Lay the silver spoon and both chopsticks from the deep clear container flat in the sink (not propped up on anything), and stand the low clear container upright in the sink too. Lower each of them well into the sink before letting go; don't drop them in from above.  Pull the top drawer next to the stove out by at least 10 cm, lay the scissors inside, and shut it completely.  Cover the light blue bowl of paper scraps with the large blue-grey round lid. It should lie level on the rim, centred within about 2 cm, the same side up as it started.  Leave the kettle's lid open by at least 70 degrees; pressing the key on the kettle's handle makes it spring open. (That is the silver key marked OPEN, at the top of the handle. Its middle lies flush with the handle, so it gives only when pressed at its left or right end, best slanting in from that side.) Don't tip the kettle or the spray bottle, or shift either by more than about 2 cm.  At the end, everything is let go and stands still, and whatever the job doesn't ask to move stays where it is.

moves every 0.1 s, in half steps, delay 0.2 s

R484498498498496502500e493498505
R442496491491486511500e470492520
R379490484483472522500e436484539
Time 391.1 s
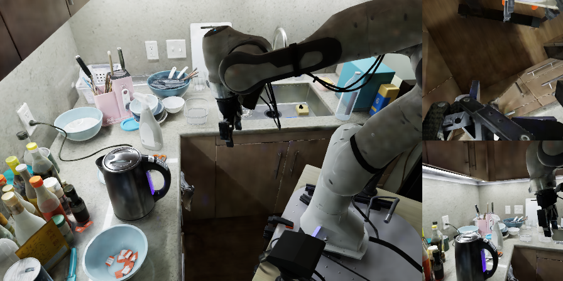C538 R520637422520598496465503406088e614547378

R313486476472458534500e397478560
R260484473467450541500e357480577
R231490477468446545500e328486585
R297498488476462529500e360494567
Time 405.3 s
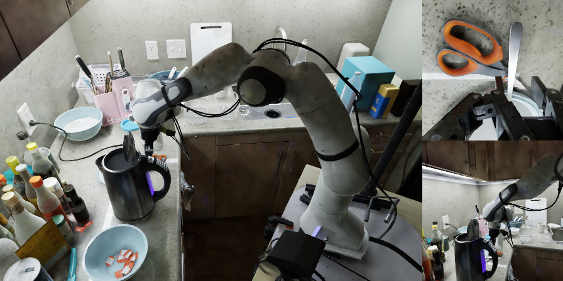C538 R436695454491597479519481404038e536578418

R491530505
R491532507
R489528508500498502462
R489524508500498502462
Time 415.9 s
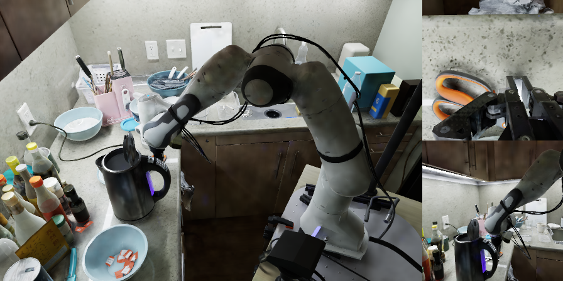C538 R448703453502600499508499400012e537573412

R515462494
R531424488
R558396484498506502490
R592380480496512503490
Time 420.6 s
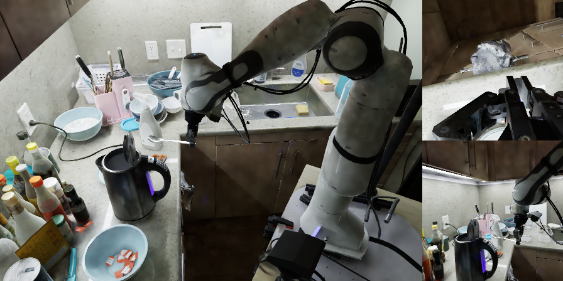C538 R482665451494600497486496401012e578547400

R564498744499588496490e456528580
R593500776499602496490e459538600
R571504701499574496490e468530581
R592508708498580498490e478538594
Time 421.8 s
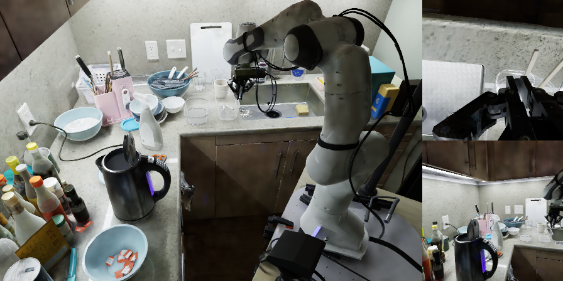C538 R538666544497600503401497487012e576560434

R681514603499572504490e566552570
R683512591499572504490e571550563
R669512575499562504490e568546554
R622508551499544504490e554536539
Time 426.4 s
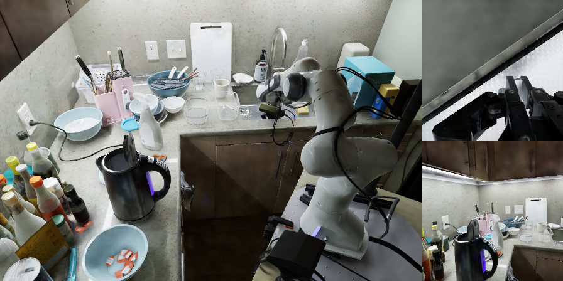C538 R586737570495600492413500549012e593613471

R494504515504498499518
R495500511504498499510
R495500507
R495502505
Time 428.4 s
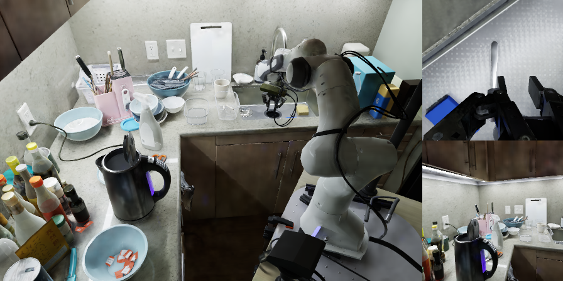C538 R584704576495600499412496548037e592595465

R454364407503486494537
R443378405503482494529
R433412408499480494520
R428438413496478497511
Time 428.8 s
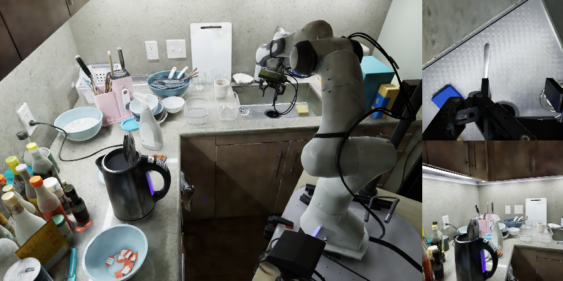C538 R578682571496600503410495544072e589579456

R431460420494478497500
R430476427490478497500
R426484431488478498500
R421486434486476498500
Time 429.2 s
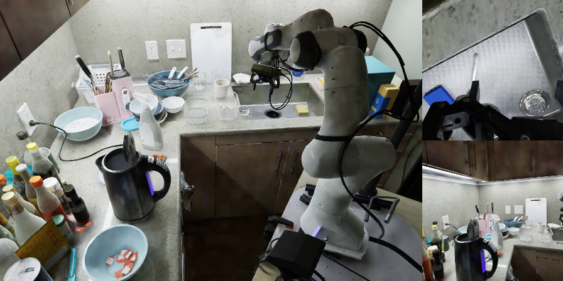C538 R565672564496600503407495535088e586570449

R442488445488480498500
R441486449488480498500
R437484452488480498500
R427482451485478496500
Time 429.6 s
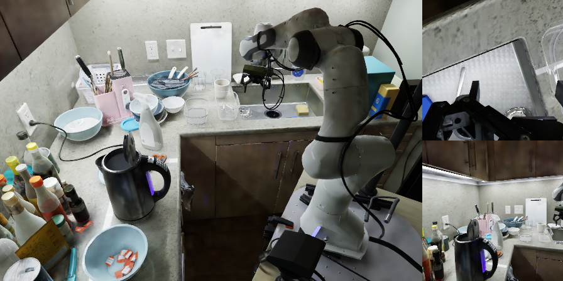C538 R553671557496600498404496526088e583569447

R440482461489482495500
R437484464489482495500
R433488466488480498500
R427490465488480498500
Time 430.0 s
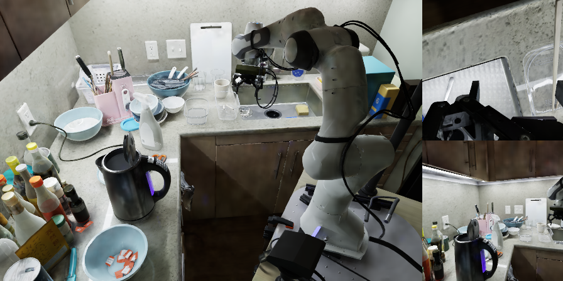C538 R542670552496600493402497518088e580569446

R440492472490482497500
R446494475489484495500
R455494478489484495500
R461494481491486495500
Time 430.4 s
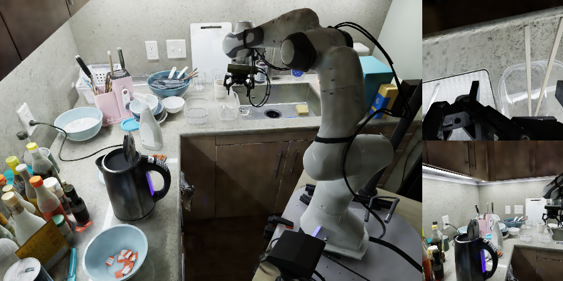C538 R532668547496599489401498511088e577570447

R466494484492488497500
R472494488494488497500
R478494489494490497500
R482494488494490497500
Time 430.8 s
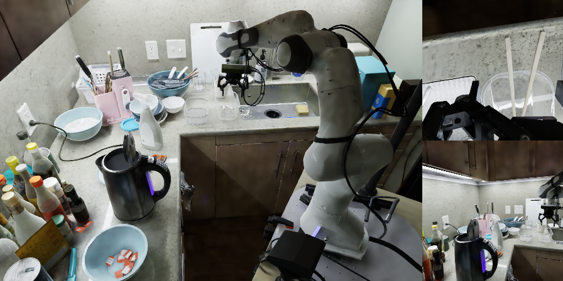C538 R525668545498599486400498505088e574572448

R484494488494492497500
R486494488495492495500
R486494488495492495500
R489494489496492497500
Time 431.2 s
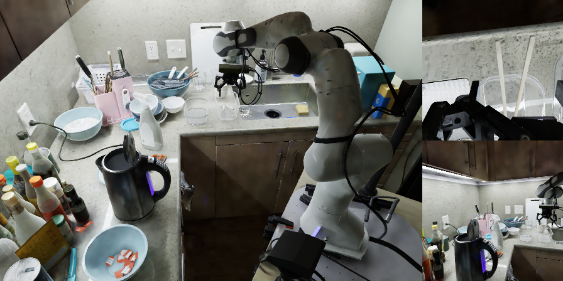C538 R522668544498599484400498502088e573574449

R493494491496494497500
R499494494496496497500
R503494494497496496500
R503494494
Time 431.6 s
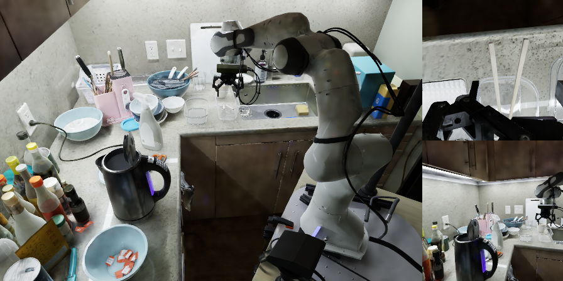C538 R520668543499599484400499501088e572575449

R505494493
R503494494
R501496496
hold
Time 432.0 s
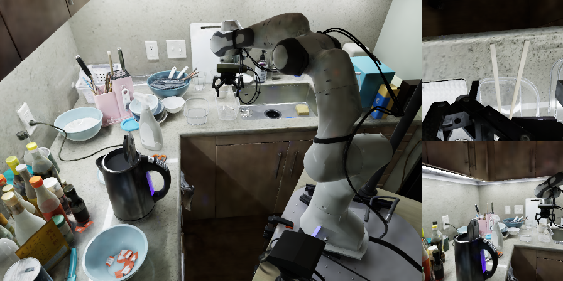C538 R520667543500599483400500499088e572575449

hold
hold
hold
hold
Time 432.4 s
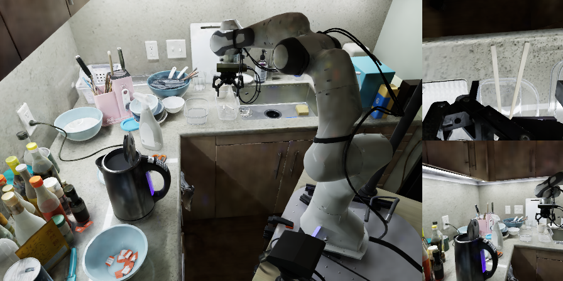C538 R520667542501598483400500499088e572575449

hold
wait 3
R501530494500498500487
R500560488500496500487
R500572486500494500490
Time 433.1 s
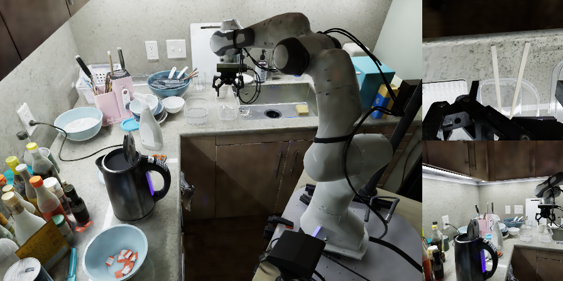C538 R520667542500598482400500499087e572575450

R500578488
R503574490
R503558494
R503544496
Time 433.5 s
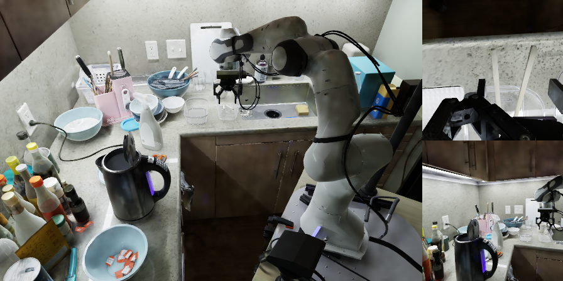C538 R520676541501598481400501497075e572577451

R501526496504498501460
R502512498504500501460
R504504497504500499460
R503502496504500499460
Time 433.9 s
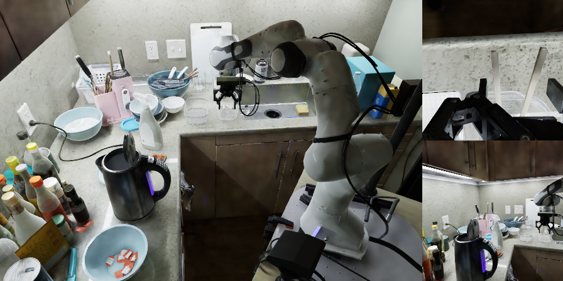C538 R520683541501598481400500497067e571579452

R503502496504500499460
R503502496502500500460
R503502496502500500465
R503500494502500500475
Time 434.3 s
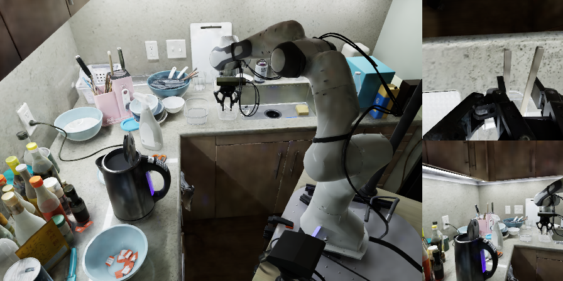C538 R520683541501598481400500497030e572579452

R503498496502500500484
R503496496502500500486
R503496496500500500486
R504498497500500500486
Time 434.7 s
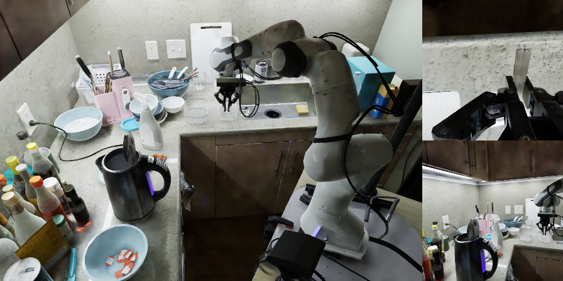C538 R520684541501598482400500497013e572578452

hold
hold
hold
hold
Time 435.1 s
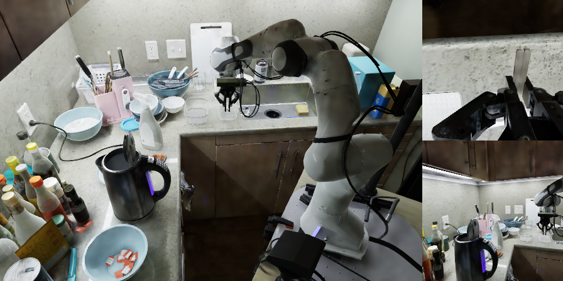C538 R520683540501598482400500496013e572577451

R500468472502500500490
R502434441506500501490
R510410434516500502490
R516396435526500501490
